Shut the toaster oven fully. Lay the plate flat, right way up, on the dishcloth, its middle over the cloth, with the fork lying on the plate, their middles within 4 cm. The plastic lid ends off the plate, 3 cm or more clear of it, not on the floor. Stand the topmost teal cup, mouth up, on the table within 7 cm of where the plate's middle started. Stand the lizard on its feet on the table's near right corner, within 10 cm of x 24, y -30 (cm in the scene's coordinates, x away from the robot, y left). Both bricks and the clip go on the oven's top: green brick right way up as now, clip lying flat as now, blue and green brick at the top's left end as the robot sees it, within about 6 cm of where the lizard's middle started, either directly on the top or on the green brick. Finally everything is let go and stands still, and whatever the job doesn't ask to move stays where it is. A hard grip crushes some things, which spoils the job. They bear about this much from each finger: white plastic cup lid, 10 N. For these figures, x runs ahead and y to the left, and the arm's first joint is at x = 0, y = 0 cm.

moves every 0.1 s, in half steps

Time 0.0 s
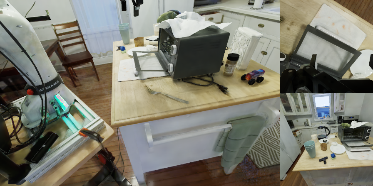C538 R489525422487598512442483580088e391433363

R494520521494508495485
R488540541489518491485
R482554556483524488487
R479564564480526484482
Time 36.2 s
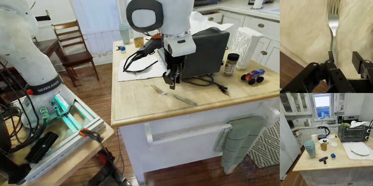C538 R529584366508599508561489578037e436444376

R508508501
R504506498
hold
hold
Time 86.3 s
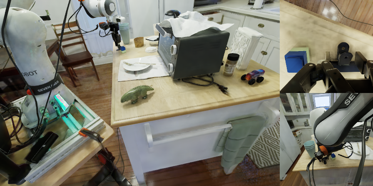C538 R449592526499600497451502587046e418464432

R503524514506496499500
R503524514506498499500
R503526514506498499500
R503520514506498499500
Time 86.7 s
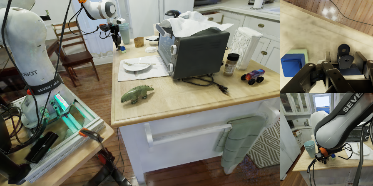C538 R449595526499600497451502587046e419465432

R503514512504498498500
R503508512504498498500
R503506512506498499500
R503504512504496498500
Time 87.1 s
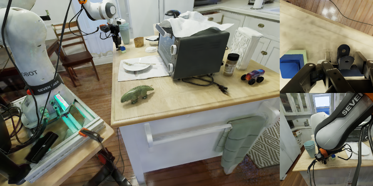C538 R449596526499600498451502587046e419466433

R503506510504496498500
R501506508
R501504506
R500502504
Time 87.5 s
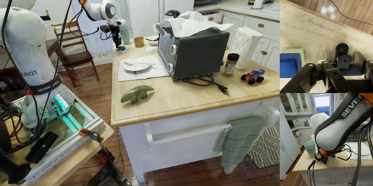C538 R449597528500600499450501587046e419466433

hold
hold
hold
hold
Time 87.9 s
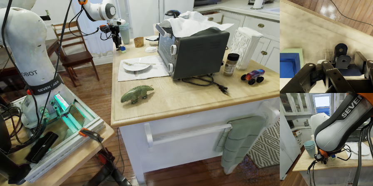C538 R449597528500600499450500586046e419466434

hold
hold
hold
hold
hold
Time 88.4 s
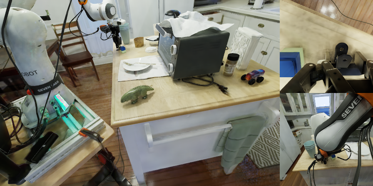C538 R449597528500600499450501586046e419466434

R500500498500502500460
R500500498500502500460
R500500500500502500460
R498500500500502500466
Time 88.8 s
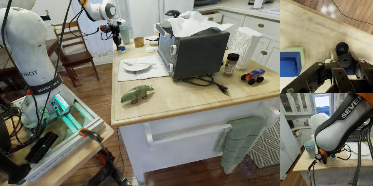C538 R450597528500600499450501586025e419466434

R498500500500502500475
R498500500500502500479
R498500500500502500479
R498500500502502500479
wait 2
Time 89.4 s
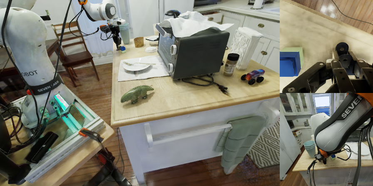C538 R450597528501600500450501586021e419466434

hold
R498500496
R503456492
R507412491
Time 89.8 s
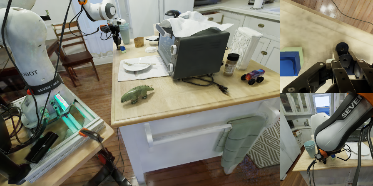C538 R450595529501600501450500587021e419465433

R533386469500504502490
R558374446496506502490
R581378422496508504490
R592390409496508504490
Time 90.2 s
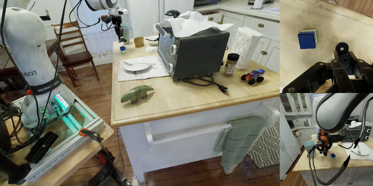C538 R459579525502600502455499589021e418458426

R594400405496508504490
R590404405496508504490
R586406410495508506490
R584404412495506506490
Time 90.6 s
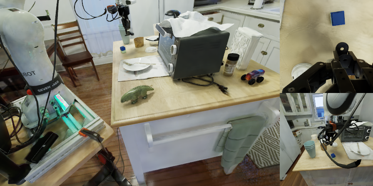C538 R476565513502600501462499593021e420451417

R585404414495506506490
R587404417496506504490
R589402421498506504490
R590402425497506506490
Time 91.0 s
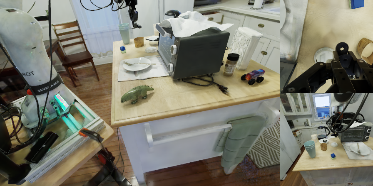C538 R491552501502600501468500595021e421447410

R592404427497506506490
R594406429497506506490
R589424439498506504490
R582438446498504504490
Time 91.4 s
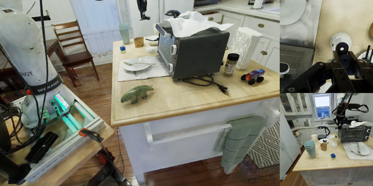C538 R506539491502600501474499597021e423446406

R575452456497504506490
R575466460497502506490
R582476464497502506490
R588484465495502506490
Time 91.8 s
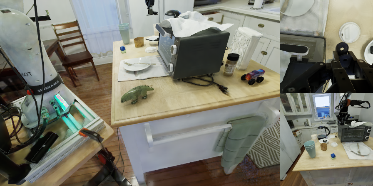C538 R517533483502600501478499598021e426447405

R594494468495502506490
R596500470497502506490
R597504472498504504490
R574504482
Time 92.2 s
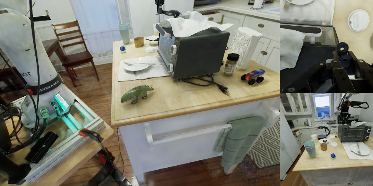C538 R530533478502600501483499599021e432451406

R575502480
R577502480497500506490
R589500473497502506490
R573500477
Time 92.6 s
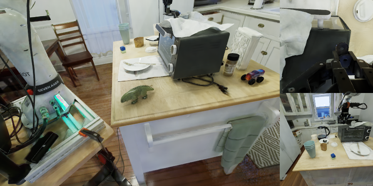C538 R540533474502600501486500599021e439456408

R579504476498500504490
R581504476498500504490
R585504475498502504490
R575504480
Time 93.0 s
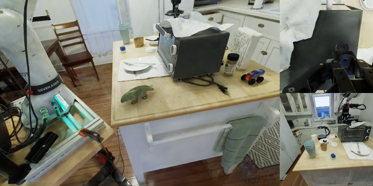C538 R550534470502600500489500599021e445463409

R562520482500500504490
R547530489500500504490
R537536492
R529534491498500504490
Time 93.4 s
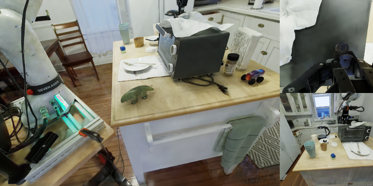C538 R557538468502600500491500600021e451469410

R525528491
R521520490
R517512492
R511510493
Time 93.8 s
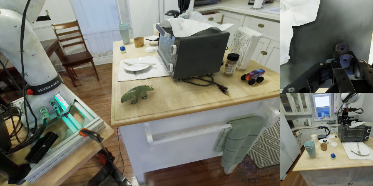C538 R559541468502600500492500600021e453472411

R509514493
R507516493
R507520493
R507516493
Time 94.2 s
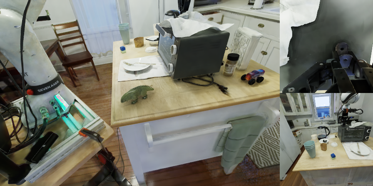C538 R559543468501600499492501600021e453473411

R509512495
R509508495
R509506495
R509504495
R509504495
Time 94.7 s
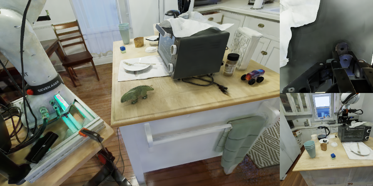C538 R559544468500600499492501600021e453473411

R509504495
R508504497
R506502499
hold
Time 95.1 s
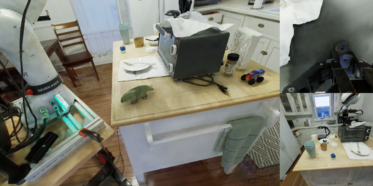C538 R560544467500600499491501600021e454474411

hold
R498498504
R496498502
R496498502
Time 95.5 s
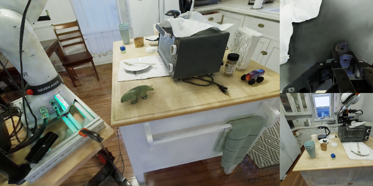C538 R561544467501600500491500600021e454474411

R496500500
R496500500
R496500500
R496500500
R496500500
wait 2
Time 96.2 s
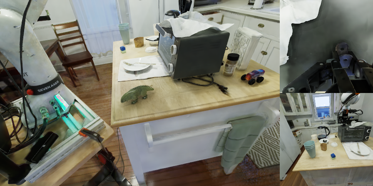C538 R560544467500600500491500600021e454475411

R500498498500502502521
R500498498500502500521
R502500500500502500521
R502502500500502500514
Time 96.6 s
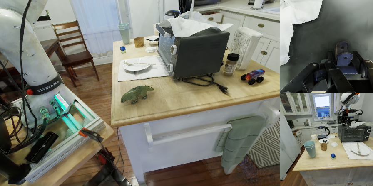C538 R560544467500600499491501600040e454475411

R500502500500502500505
hold
hold
hold
hold
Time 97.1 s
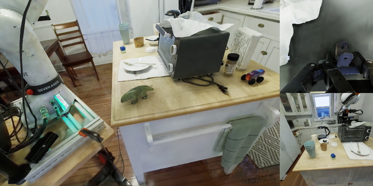C538 R560544467500600499491501600042e454475411

hold
hold
hold
R500454500
R498408502
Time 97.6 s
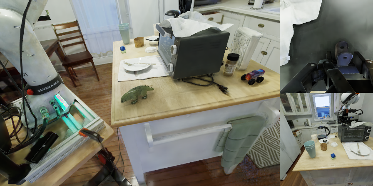C538 R560542467500600499492501600042e454474411

R473404511500496500500
R450420521
R444454520500494500500
R423482520498494502500
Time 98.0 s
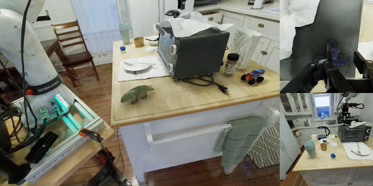C538 R557531470500600501490499599042e453472411

R410500519498492502500
R400508518498492500500
R419508508498494498500
R415506505496492498505
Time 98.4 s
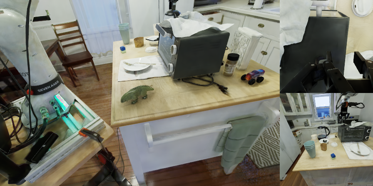C538 R545531476498600501486499599042e446464411

R411506503496492496505
R403508506496492496500
R422506500497492494500
R417510501497492494500
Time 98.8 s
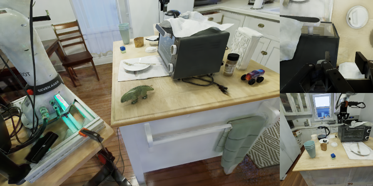C538 R533533480497600501483499598047e438457410

R415514501497492494500
R407518506499490494500
R428514499499492494500
R428518501499492494500
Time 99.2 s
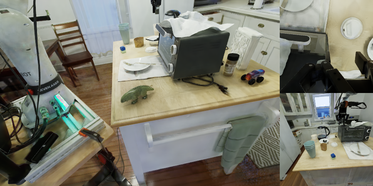C538 R523535484497600501479499598047e432452409

R426524500499492494500
R419532506497492494500
R415542509497490494506
R414548513497490492506
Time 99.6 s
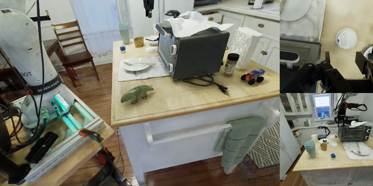C538 R511540489496600500475499597051e428449408

R416552511499490492500
R442536500499492492500
R444538498499492492500
R444540500499490492500
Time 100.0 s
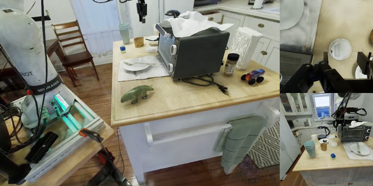C538 R502546492497600500472499596053e425448408

R435548505501490494500
R448538501499492494500
R445540502499492494500
R443544506501490492500
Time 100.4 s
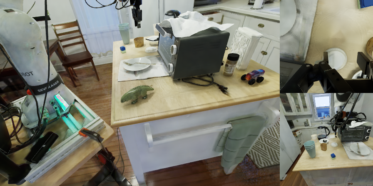C538 R494553496496600500469499595053e423448409

R436552511501490492500
R449542505499492492500
R447544505499492492505
R447546509499490492505
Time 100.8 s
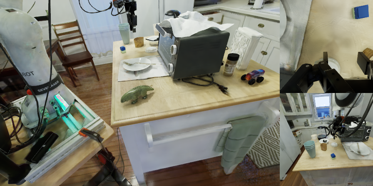C538 R485560499497600500466499594054e421448411

R442556514501490492500
R455546509501492494500
R453550511499490494500
R453554511499490494500
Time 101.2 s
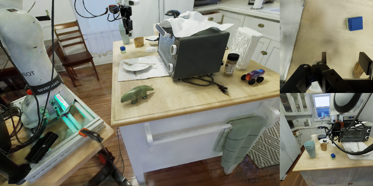C538 R476568503497600500462499592059e420449413

R448556515501490492500
R457548512501492492500
R461544510501492492500
R467536507501492494500
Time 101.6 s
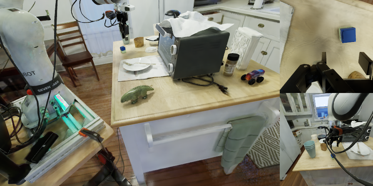C538 R468575507497600500459499591059e419450416

R474532503501492494500
R478528502501492494500
R482524500501494492500
R484522498499494492500
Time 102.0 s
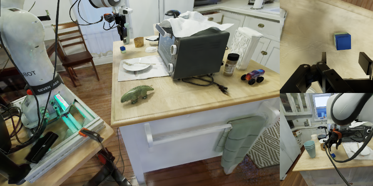C538 R464578509497600500457499590059e419452418

R486518497499494494500
R486518497501494494500
R488516499501496494500
R490516499501496494500
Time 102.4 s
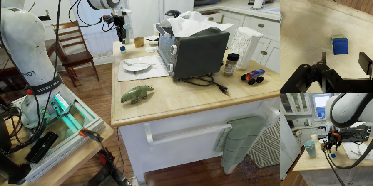C538 R462580509497600499456499590059e419452419

R492514495501496494500
R497510494501496492500
R501506492501496492500
R501504492501496494500
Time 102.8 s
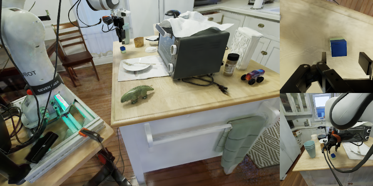C538 R461581510497600499456499590059e418453420

R501504490501496494500
R501504490501496494500
R501504490501496494500
R499500492
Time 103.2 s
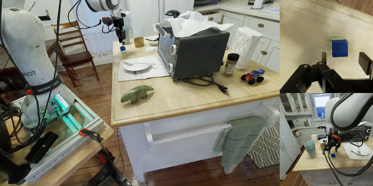C538 R461583510499600500455500589059e418453420

R499496492
R501492494
R503492494
R502492496
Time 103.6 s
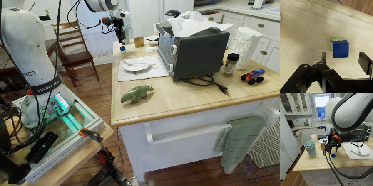C538 R461582509500600500454500589059e418452420

R502496496
hold
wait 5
R498524504500496500500
R497542506500490500500
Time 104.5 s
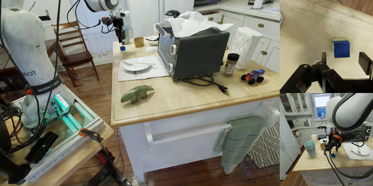C538 R461582508500600500454501589059e418452419

R497556508500488500500
R499550510500488502500
R501548510500492502500
R503542512502494502500
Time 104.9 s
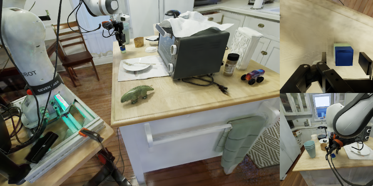C538 R460589508500600499451501587059e419454422

R505538513
R505534513
R505532513
R505530513
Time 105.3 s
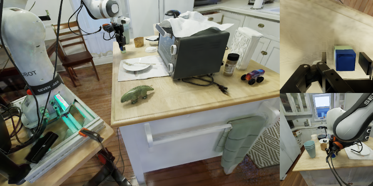C538 R460592508500600499451501587059e419456423

R505530513
R505530513
R505524513
R505518513
